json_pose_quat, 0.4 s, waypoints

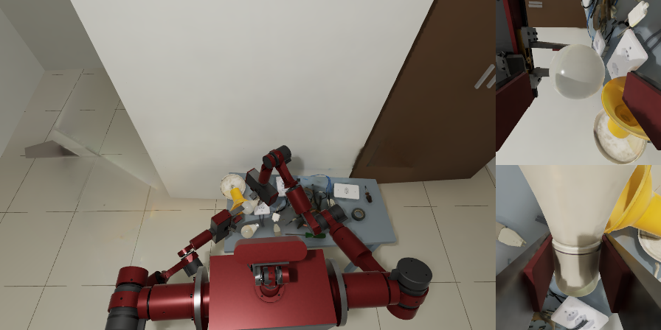R 473 -4 153, -5 16 -99, 80 60 5, 31. L 405 80 167, 61 -77 -20, -12 16 -98, 71. Camera -166 41 1382, 56 -1 -83, -5 -100 -3
{"right": {"position": [0.473, -0.004, 0.153], "rotation": [0.060, -0.446, -0.891, -0.059], "gripper": 0.031}, "left": {"position": [0.405, 0.080, 0.167], "rotation": [0.209, -0.253, 0.733, -0.596], "gripper": 0.071}}

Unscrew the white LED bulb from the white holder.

{"right": {"rotation": [0.061, -0.446, -0.891, -0.060], "gripper": 0.000}, "left": {"position": [0.410, 0.074, 0.165], "rotation": [0.207, -0.255, 0.730, -0.599], "gripper": 0.070}}
